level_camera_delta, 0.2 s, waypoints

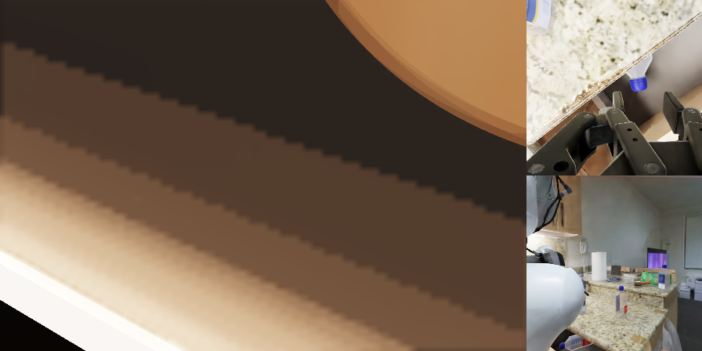R -8 674 627, -11 98 17, 93 4 37, 43. Camera 741, 0 63 78, 100 0 0

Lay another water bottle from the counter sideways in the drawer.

R474443522476510494503
